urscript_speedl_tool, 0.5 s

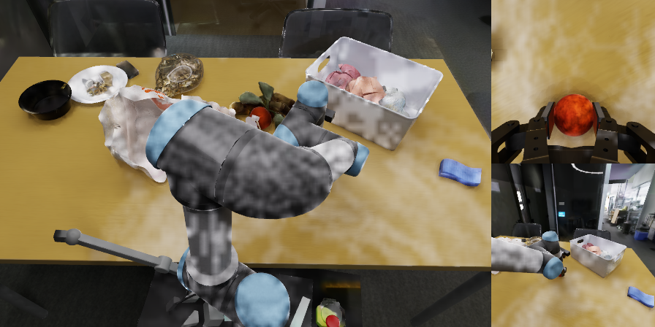R 189 830 692, 9 99 14, 86 0 -51, 38. Camera 852, 0 78 62, 100 1 0

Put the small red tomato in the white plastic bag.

speedl(in_tool([-0.034, -0.156, -0.129, 0.00, -0.04, 0.24]), a=5)
rq_move(254)
